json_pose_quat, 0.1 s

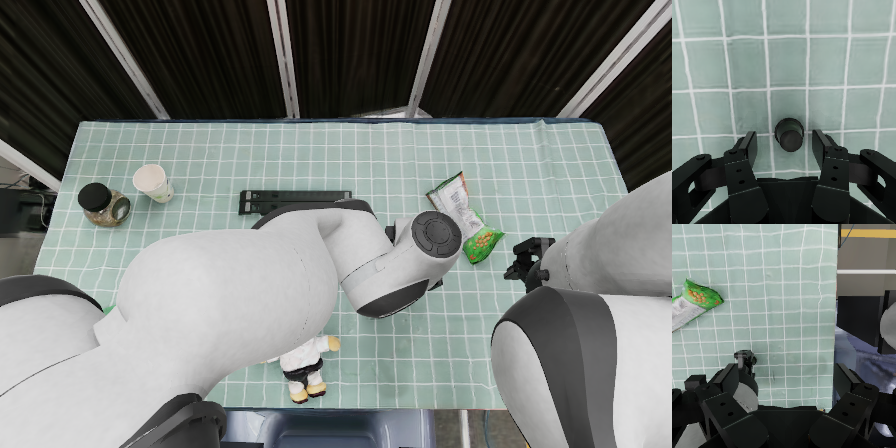R 329 -258 316, -2 0 -100, -100 1 2, 85. L 417 -145 39, 0 0 -100, 1 -100 0, 49. Camera 239 -25 839, 37 2 -93, 3 -100 -1
{"right": {"position": [0.329, -0.258, 0.316], "rotation": [0.006, 0.704, -0.710, -0.009], "gripper": 0.085}, "left": {"position": [0.417, -0.145, 0.039], "rotation": [0.001, -1.000, -0.006, 0.000], "gripper": 0.049}}

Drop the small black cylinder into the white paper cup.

{"left": {"position": [0.421, -0.150, 0.037], "rotation": [0.000, -1.000, -0.009, 0.000], "gripper": 0.008}}
